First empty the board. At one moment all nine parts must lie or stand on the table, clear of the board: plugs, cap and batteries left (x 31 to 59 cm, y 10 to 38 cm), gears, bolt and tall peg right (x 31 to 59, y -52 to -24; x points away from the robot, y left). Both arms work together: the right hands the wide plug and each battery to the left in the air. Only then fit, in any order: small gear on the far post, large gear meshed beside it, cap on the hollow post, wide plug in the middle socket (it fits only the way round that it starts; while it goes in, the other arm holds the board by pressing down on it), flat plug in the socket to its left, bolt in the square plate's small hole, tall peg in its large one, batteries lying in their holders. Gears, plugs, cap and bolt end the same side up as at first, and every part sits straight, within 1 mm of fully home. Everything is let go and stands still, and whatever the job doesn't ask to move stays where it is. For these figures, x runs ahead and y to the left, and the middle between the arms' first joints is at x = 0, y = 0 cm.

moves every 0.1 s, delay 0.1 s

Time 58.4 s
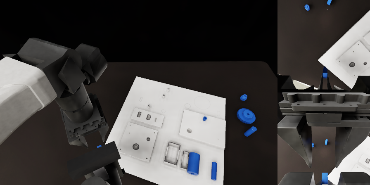C554 R471621287459535584590499544010 L468607289498600507590499543040

L500509501
L500517502
L500517502
L501517504
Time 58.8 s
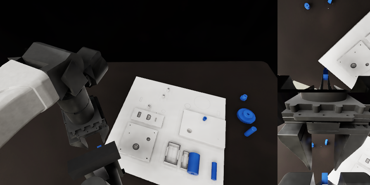C554 R471621287459535584590499544010 L468610289497600505590500543040

L502515507
L502516506
L502514506
L502512506502500498500
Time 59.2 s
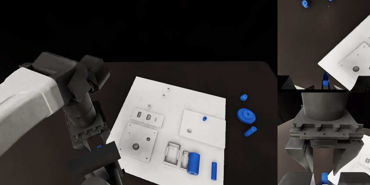C554 R471621287459535584590499544010 L468615289497600505590500543040

L501511505
L501512504
L501511504
L501509504
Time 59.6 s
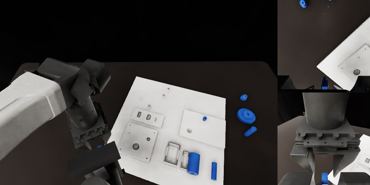C554 R471621287459535584590499544010 L468618290497600506590500543040

L501507503
L500505502
L500504501
L500504500
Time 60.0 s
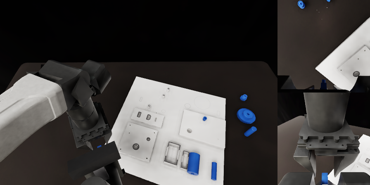C554 R471621287459535584590499544010 L469619291498600507590499543040

L500504500
L500503500
hold
hold
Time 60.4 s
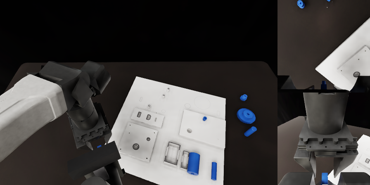C554 R471621287459535584590500544010 L469620291498600507590498543040

hold
hold
L500501499499500500460
L500501499499500500460
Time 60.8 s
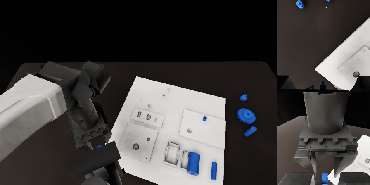C554 R471621287459535584590500544010 L469620291499600507590498543033

L500501499499500500474
L500500500500500500491
L500500500500500500491
L500500500500500500491
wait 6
R499499500501500501525
R499499500501500501525
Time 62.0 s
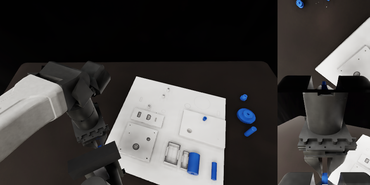C554 R472621287459535584590499544010 L469620291499600507591498542010

R499500500501500501524
hold
hold
R501502499
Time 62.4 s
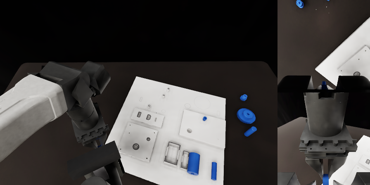C554 R471620287458534584590500544036 L469620291499600507591498542010

R501503499
R502504498
R502504499
R503504499
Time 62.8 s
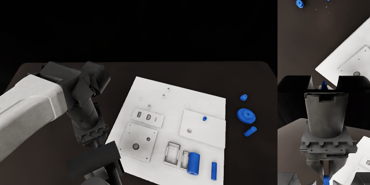C554 R471620287458533584590501545035 L469620291499600507591498542010

R503504499
R508498487
R513491476
R521485471498502499515
R526483473496504499515
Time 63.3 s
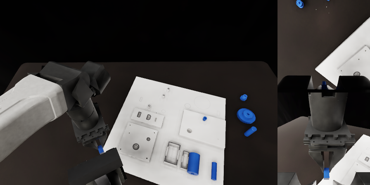C554 R473619282457534584589500546038 L469620291499600507591498542010

R535493486489509498509 L493494501499503500491
R542506494481512495500 L486488503497506500491
R547517499476513493500 L473489506495512500491
R549518502473513493500 L462491508493518499491
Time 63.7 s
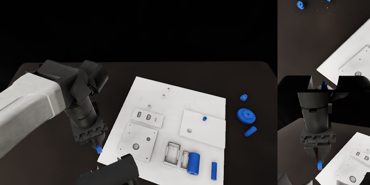C554 R481613278461539584591505540050 L467620292499600506592498540010

R534512498479509496500 L469494502494516499491
R531510495479508497500 L469498499492520499491
R533510494478508498500 L470499499491523499491
R541508497475510498500 L473505501492522498491
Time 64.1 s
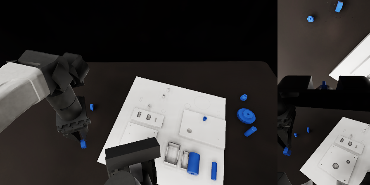C554 R491616280472554580596507529050 L456619295500600501595500531010

R548506500474511499500 L473512502493519498491
R532504495480507499500 L481509499495513499491
R529505492480506500500 L490514498497509499491
R530507490479506499500 L496520498499506500491
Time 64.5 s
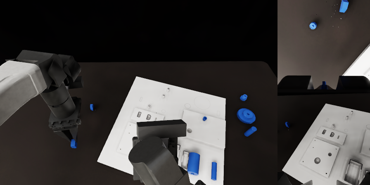C554 R506618282484571569599510513050 L448623296502600493599499514010

R535506494476508500500 L500525498500504500491
R538506497474511499500 L501526502
R535510494472510499500 L502520506503502499491
R534511490471510499500 L502516507503502499491
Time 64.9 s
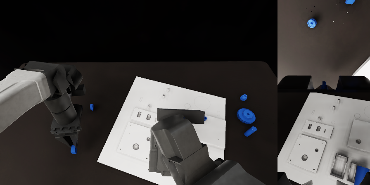C554 R517618284490582556599511501050 L447631294501599490599500511010

R536511489471510499500 L502513506
R536509489472510499500 L502511504
R525506488478506500500 L502508502
R521505488481505500500 L502507501
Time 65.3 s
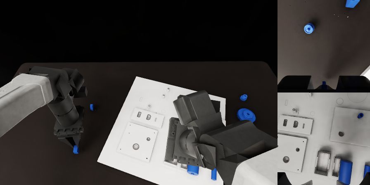C554 R528621285498593536599508485050 L447634296502600492599499511010

R519503489483504500500 L502506501
R518502493484504500500 L502506501
R519502495486504500500 L501506500
R513501494489502500500 L501505500
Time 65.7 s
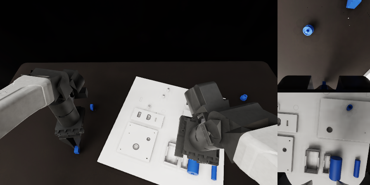C554 R534622283500597523597505478050 L447636296502600492599499511010

R509501494490502500500 L501503500
R508500496491502501500 L502502500
R509500498491502501500 L501501500
R511501499492503501500 L501501500
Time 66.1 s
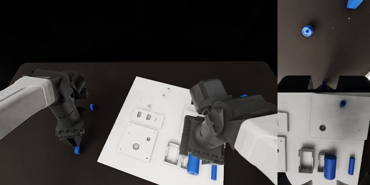C554 R537623283501599515597502475050 L447637296502600492599499510010

R511501498492502500500
R509501498492502500500
R506500498494501501500
R504499499495501501500
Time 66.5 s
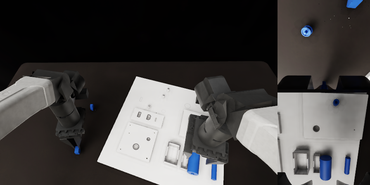C554 R540623283502599510596501472050 L447637296502600492600499510010

R503499498496500501500
R502499499497500501500
hold
hold
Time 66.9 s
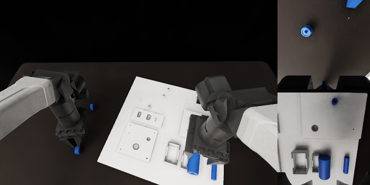C554 R540623282502600509596500472050 L447637296502600492600499510010

hold
hold
hold
hold
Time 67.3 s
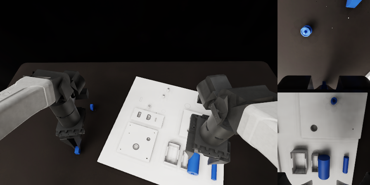C554 R541623282502600507596500472050 L447637296502600492600499510010

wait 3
R500510502
R500518504
R500518504
R500521502
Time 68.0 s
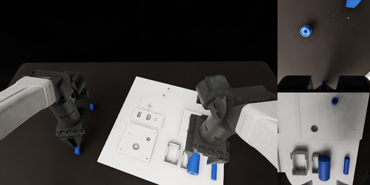C554 R540625283501600506596500472050 L447637296502600492600499509010

R500520502
R500519502
R500518501
R500516501
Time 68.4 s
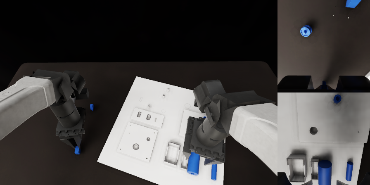C554 R540629284501600506596500472050 L447637296502600492600499509010

R500514500
R500514500
R500514499
R501514499
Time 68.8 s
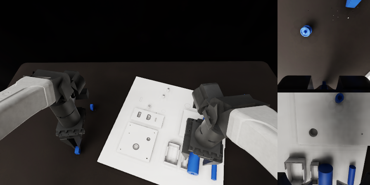C554 R540632284501600507596501472050 L447637296502600492600499509010

R501511499
R501508498
R500506498
R500506497
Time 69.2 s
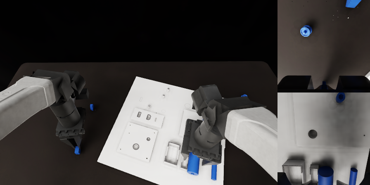C554 R540634284501600507596501472050 L447637296502600492600499509010

R500506497
R500506497
R500504497
R500502499
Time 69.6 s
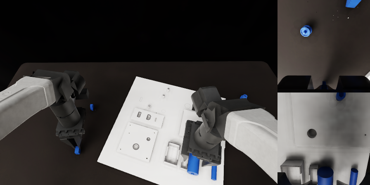C554 R540635284501600506596500472050 L447637296502600492600499509010

hold
hold
hold
hold
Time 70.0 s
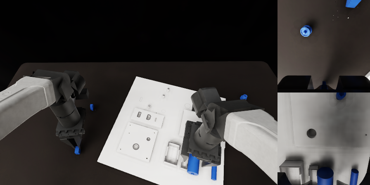C554 R540636284501600507596501472050 L447637296502600492600499509010

hold
R500500499500500500460 L500500501501500500514
R500500499500500500460 L500501503501500500513
R500499500500500500464 L500501503501500500513
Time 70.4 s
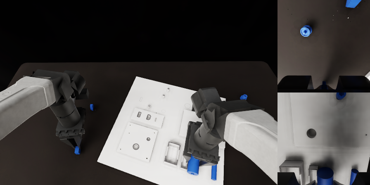C554 R541636284501600507596500472033 L447637296502600492600499509018

R499499500501501501472 L500501502
R500499500501501500472 L501488501502500499500
R500499500501500500472 L501475501503500499500
R499486504502500501490 L502465500507501499500
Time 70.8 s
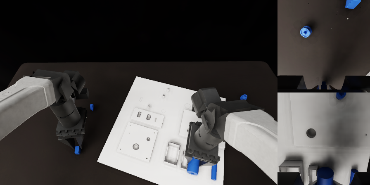C554 R541636284501600507596500472029 L447637296502600492600499509022

R499474508504500501490 L502457497511502498500
R498459508505501501490 L504456494516504497500
R498446509506502500490 L504459493520505497500
R498448506505502500490 L504470495518505497500
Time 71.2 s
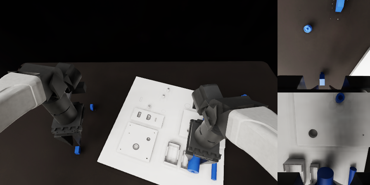C554 R540631285501600508596501472029 L448627296504600502600496507022

R485460505504503499490 L507481499518505497539
R473474505503504499490 L509488500518505497539
R466483505502505498490 L510492499517505498526
R461489509502505498490 L513490499519505498500
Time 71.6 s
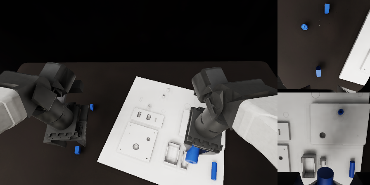C554 R535620288500599514596504471029 L451622293507598516600492502059

R462496512502507497490 L515489502521504497500
R464502513501508497490 L514489502521504497500
R463503512501508496490 L515490503522503497500
R462501514502508496490 L515491504522503497500
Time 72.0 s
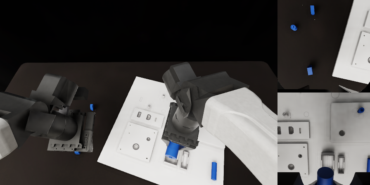C554 R522619291501599517595504469029 L456621290513595530599489493061

R464500515503507496490 L515492504521502498500
R464500514503507496490 L518491504524502497500
R464501513502508496490 L521490505527502496500
R476501510501507496490 L514489506522500496500
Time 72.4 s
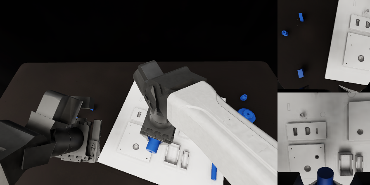C554 R508620295504598519594504465029 L463622288517588545598488485061

R481501508501506497490 L516487508524500495500
R487500506501505496490 L519486510526500494500
R492500506501504497490 L522489504529501494500
R496500505501503497490 L526487502530503494500
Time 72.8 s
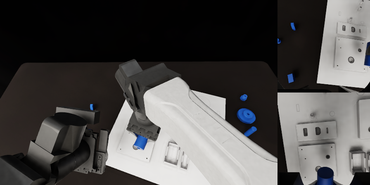C554 R501620298505598521592503461029 L469622286523577560597489477061

R499500501500502497490 L526484506531502493500
R500500501500501497490 L525481508532501492500
L525479508533501491500
L524478507533501491500
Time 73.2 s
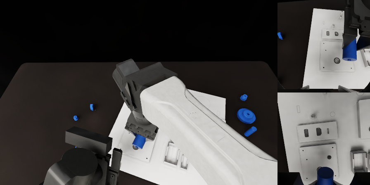C554 R500620298506598521591503460029 L479623282532559574594491466061

L515477510526499492500
L513475511524498492500
L511478511522498493500
L511486505520499495500
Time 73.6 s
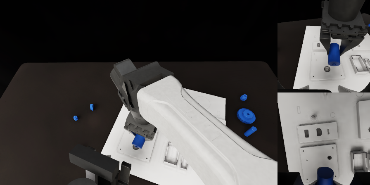C554 R500620298508597521592501460029 L486620282539539584592494461061

L507492502516499497500
L504490503514498497500
L502487504513498496500
L503488503513498496500
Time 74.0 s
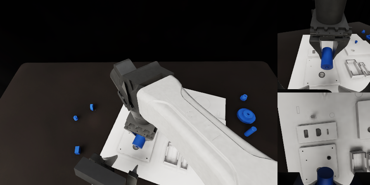C554 R500620298509597521591501460029 L490620282542527587590497457061

L502492501512499497500
L503494500512499498500
L500493501509498498500
L497491502507497497500
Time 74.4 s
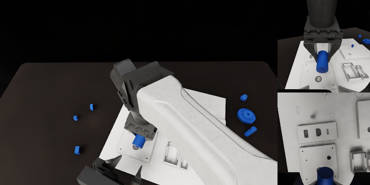C554 R500620298509597521591501460029 L493619281544519588589500455061

L495490503505497497500
L493493502504497499500
L493498501502497500500
L492500500501497501500
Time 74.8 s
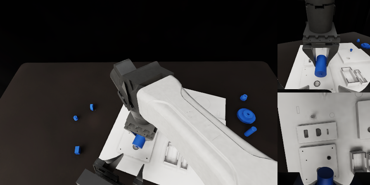C554 R500620298509597521591501460029 L494617282544513589589499455061

L494500500
L496499500
L498498500
L499497500
